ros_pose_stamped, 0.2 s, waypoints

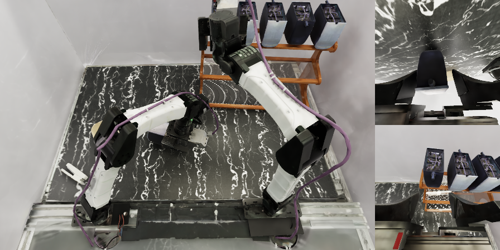R 480 -144 377, 97 -11 -22, -10 -99 8, 86. L 277 54 67, 0 18 -98, -95 32 6, 90. Camera -139 -20 849, 51 0 -86, -4 -100 -2
right_pose: {position: {x: 0.4801, y: -0.1439, z: 0.3766}, orientation: {x: 0.781, y: -0.014, z: 0.621, w: 0.061}}
right_gripper: {position: 0.0863}
left_pose: {position: {x: 0.2768, y: 0.0536, z: 0.0674}, orientation: {x: -0.579, y: 0.810, z: 0.074, w: 0.053}}
left_gripper: {position: 0.0903}

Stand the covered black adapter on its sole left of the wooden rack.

right_pose: {position: {x: 0.4773, y: -0.1352, z: 0.3964}, orientation: {x: 0.768, y: -0.037, z: 0.638, w: 0.042}}
left_pose: {position: {x: 0.2859, y: 0.0642, z: 0.0750}, orientation: {x: -0.579, y: 0.804, z: 0.087, w: 0.107}}
left_gripper: {position: 0.0898}
